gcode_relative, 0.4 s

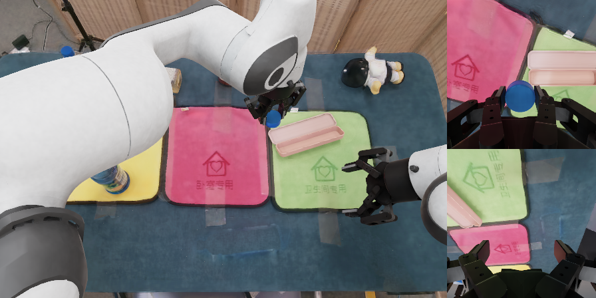R 406 -266 196, 2 49 -87, -100 5 0, 85. L 577 -108 183, -11 -8 -99, 41 -91 3, 37. Camera 235 -11 836, 36 2 -93, 7 -100 1

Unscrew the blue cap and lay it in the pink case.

T1 G91 G1 X-5.2 Y-41.1 Z7.3 A-2.6 B-0.1 C-0.2 S85.0
T2 G91 G1 X10.9 Y-26.2 Z-24.9 A-0.5 B0.5 C-0.1 S0.4
